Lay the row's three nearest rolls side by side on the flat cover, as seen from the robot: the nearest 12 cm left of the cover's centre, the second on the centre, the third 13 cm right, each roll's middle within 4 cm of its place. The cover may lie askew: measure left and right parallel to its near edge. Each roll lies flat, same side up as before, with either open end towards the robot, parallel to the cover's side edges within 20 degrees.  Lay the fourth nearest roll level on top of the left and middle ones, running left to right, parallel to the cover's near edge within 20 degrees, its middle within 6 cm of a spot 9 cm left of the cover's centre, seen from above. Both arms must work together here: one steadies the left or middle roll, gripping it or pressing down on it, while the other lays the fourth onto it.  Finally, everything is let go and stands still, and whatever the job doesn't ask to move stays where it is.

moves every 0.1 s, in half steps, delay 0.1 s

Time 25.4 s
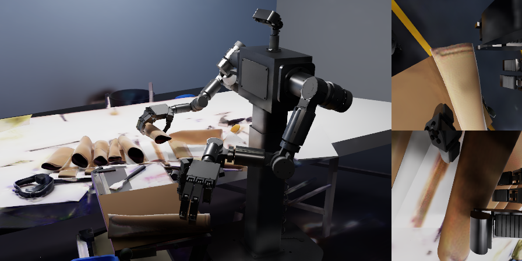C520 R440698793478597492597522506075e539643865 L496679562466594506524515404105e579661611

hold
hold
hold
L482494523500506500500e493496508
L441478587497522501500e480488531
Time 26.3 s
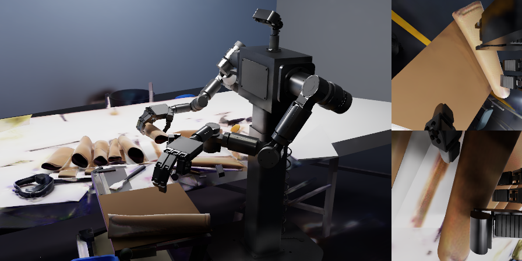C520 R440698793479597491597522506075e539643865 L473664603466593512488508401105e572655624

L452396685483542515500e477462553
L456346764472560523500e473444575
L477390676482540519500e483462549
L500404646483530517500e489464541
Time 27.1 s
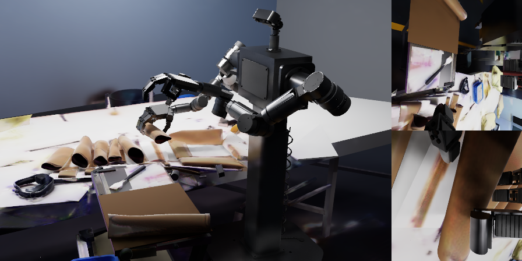C520 R440698793479597491597522506075e539643865 L464621676450586510439474425106e564638645

hold
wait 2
R498500495e500506496
R491498479499502504490e497518486
R482494459497502507490e490534475
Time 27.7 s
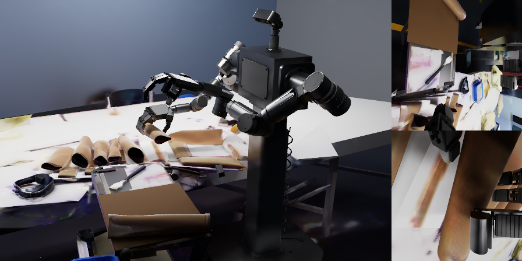C520 R439698792478597492597523506075e539644864 L464621676450586510439473425106e564638645

R475488432495502507490e480544462
R468476404492500510490e471554448
R467460374489494513490e459558435
R468438349490490515490e447556422
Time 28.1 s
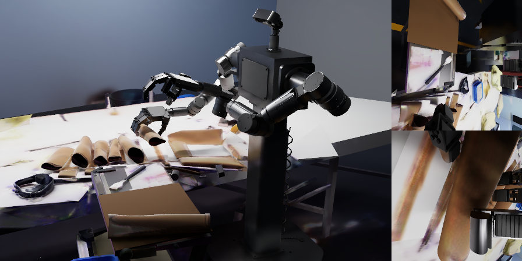C520 R434695775471595488595530505075e534653854 L464621676450586510439473425106e564638645

R475412325488486519490e436550409
R483386309487482523490e427538401
R496360304489478528490e419524394
R517348310490476531490e421510394
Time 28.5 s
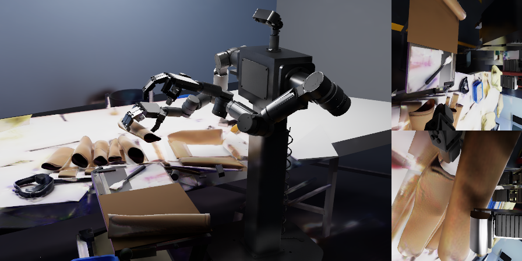C520 R429674738457588478588546513075e520663835 L464621676450586510439473425106e564638645

R532340328492476533490e425496400
R543344349494478532490e432486410
R549364379494482528490e444480423
R545396412494484521490e459480444
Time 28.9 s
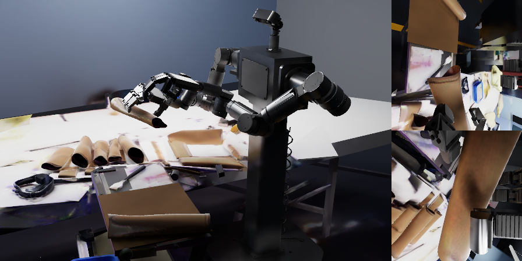C520 R436641703442574466571566524075e505662815 L464621676450586510439473425106e564638645

R529442451497490514490e478488468
R510480485e494496489
R501496498
hold
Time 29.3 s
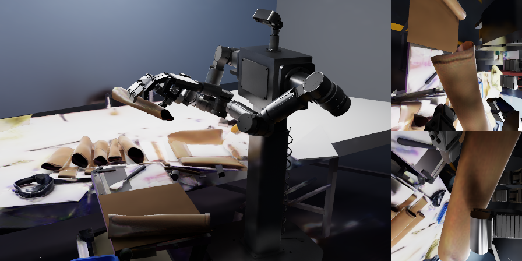C520 R441631693439569460564572526075e500660808 L464621676450586510439473425106e564638645

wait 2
R504488501
R507478503
R509476504501500498490
R509474504
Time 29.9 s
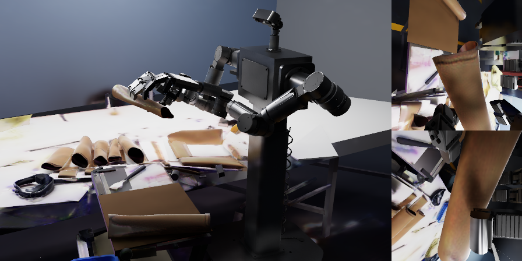C520 R442628694438569461564572526075e499659809 L464621676450586510439473425106e564638645

R509474504e490492498
R509474504e494494498
R510476502
R506484502
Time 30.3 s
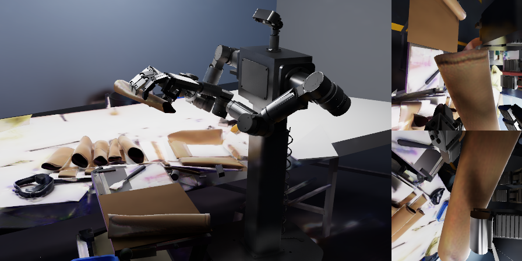C520 R444622695439569461564572526075e496656809 L464621676450586510439473425106e564638645

R506488502
R506486502
R502492501e502504494
Re507508492
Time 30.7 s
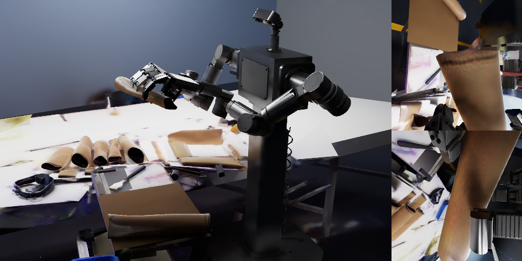C520 R445619695439569461564572526075e494654810 L464621676450586510439473425106e564638645

hold
hold
hold
L500500500500500500460
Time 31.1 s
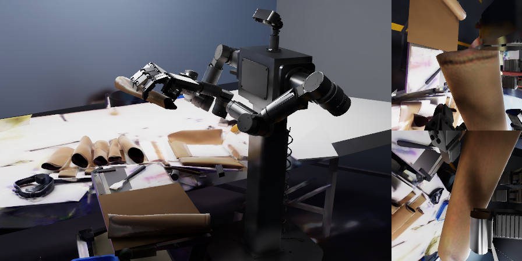C520 R445619695439569461564572527075e494655809 L464621676450586510439473425106e564638645

L500500500500500500460
L500498500500500500460
L500498500500500500460
L500500500500500500460
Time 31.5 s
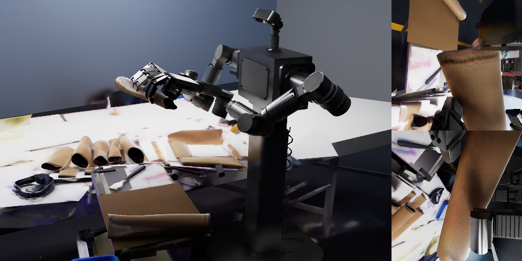C520 R445619695439569462564572527075e494655809 L464621676450586510439473425072e564638645

L500500500500500500460
L500498500500500500460
hold
hold
R502498501500502500538
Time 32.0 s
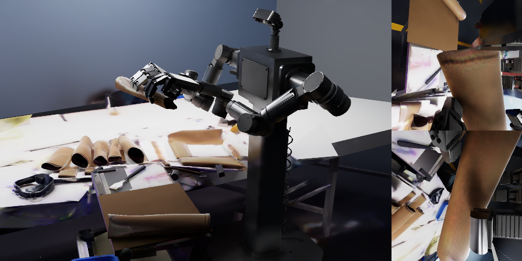C520 R445619695439569461564572527075e494655809 L464621676450586510439473425072e564638645

R502498501500502500538
R502498501501500498537
R504496501
R509490505500500500506e506506500
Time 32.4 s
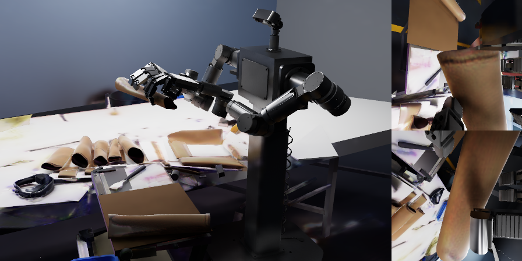C520 R445619695439569462565571526099e494654809 L464621676450586509439472425072e564638645

R515484510500500500506e506504502
R517482511
R517480511
R510490506
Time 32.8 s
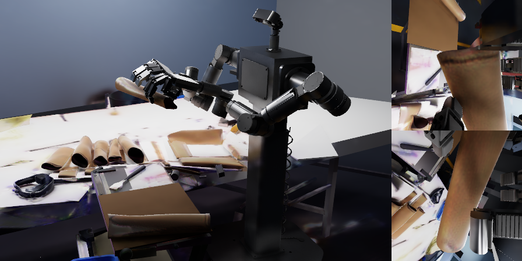C520 R448615697439569462565571526104e494654810 L464621676450586509439473425072e564638645

R502498501
Re508508497
Re508508497
hold
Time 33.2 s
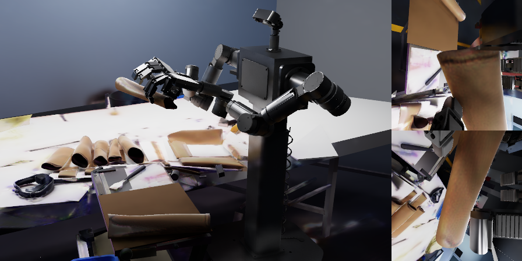C520 R449614698439569462565572526104e493654810 L464621676450586509439473425072e564638645

hold
hold
hold
hold
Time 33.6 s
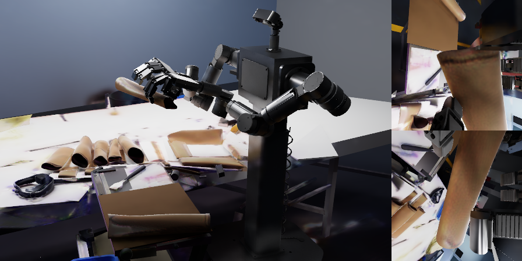C520 R449614698439569462565571526104e494654810 L464621676450586509439473425072e564638645

L496522477506494496490e501502498
L490576415518476486490e502512484
L495640341532456478490e504526467
L518686286540438475490e507536453
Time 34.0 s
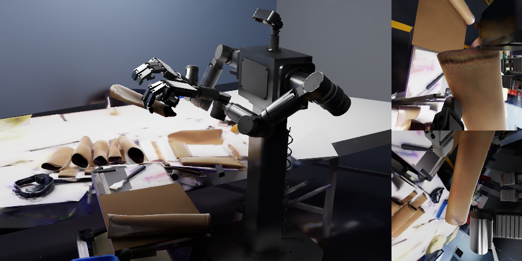C520 R449614698439569462565571526104e494654810 L463631663454588512448485416072e564640642

L556702260540424473490e510538446
L594694262536416478490e511536444
L616662292526420482490e514532447
L612618342517436485490e513526456
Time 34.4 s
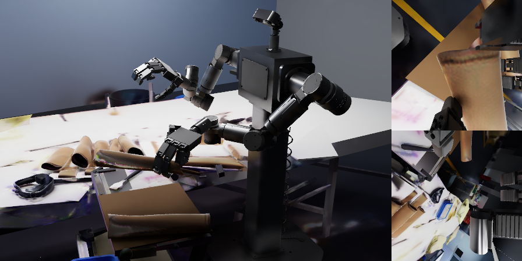C520 R449614698439569462565571526104e494654810 L477672614461591515502517401072e566648632

L575568407509462493490e511518472
L530526467503486497490e504508489
L506506496
hold
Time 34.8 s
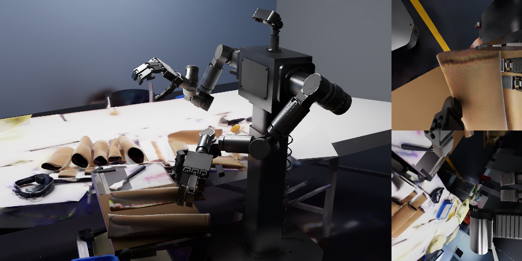C520 R449614698439569462565571526104e494654810 L490685597463592511527522406072e568651626

hold
hold
R491516507503502499500e503502508
R465560525506504490500e510506530
R431614551513508477500e518506554
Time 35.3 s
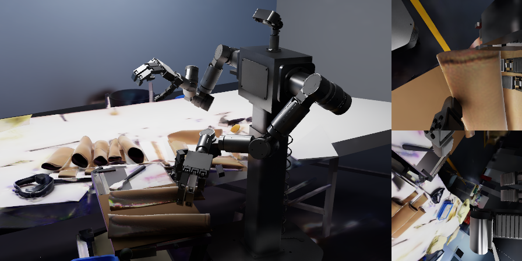C520 R448617699441571463567570527104e495654812 L490685597463592511527522406072e568651626

R410660583519514469500e525502574
R405688618519516462500e532496589
R406700655520520458500e537488598
R414692684520524458500e538478596
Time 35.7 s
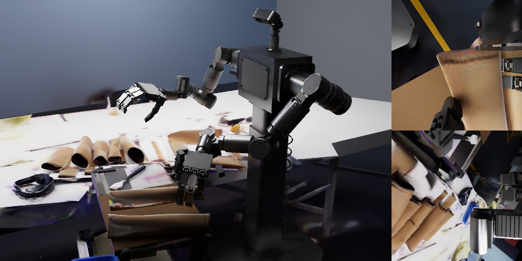C520 R428652720458588478584547526104e500654828 L490685597463592511527522406072e568651626

R432666693518524460500e535470588
R449636693514524465500e532464579
R465600669509522471500e525464563
R478568631508516479500e517470545
